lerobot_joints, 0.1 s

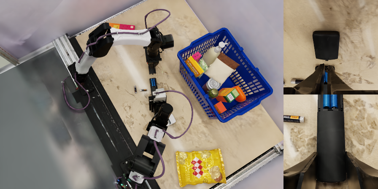R joints 35 106 38 35 -28 -17, 302 -10 19, 34 81 -48, 92 -39 0, 38. L joints -17 123 98 -66 0 -83, 377 154 49, -2 0 -100, 92 -40 -2, 4. Camera 104 -206 1184, 12 21 -97, 86 -51 -1
{"right_j1.pos": 34.7, "right_j2.pos": 105.9, "right_j3.pos": 38.2, "right_j4.pos": 35.3, "right_j5.pos": -28.1, "right_j6.pos": -17.0, "right_grip.pos": 43, "left_j1.pos": -17.0, "left_j2.pos": 122.5, "left_j3.pos": 98.1, "left_j4.pos": -66.1, "left_j5.pos": -0.1, "left_j6.pos": -83.1, "left_grip.pos": 5}

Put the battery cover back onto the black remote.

{"right_j1.pos": 34.5, "right_j2.pos": 105.9, "right_j3.pos": 38.6, "right_j4.pos": 34.6, "right_j5.pos": -27.8, "right_j6.pos": -17.0, "right_grip.pos": 0, "left_j1.pos": -17.0, "left_j2.pos": 122.5, "left_j3.pos": 98.1, "left_j4.pos": -66.1, "left_j5.pos": -0.1, "left_j6.pos": -83.1, "left_grip.pos": 50}
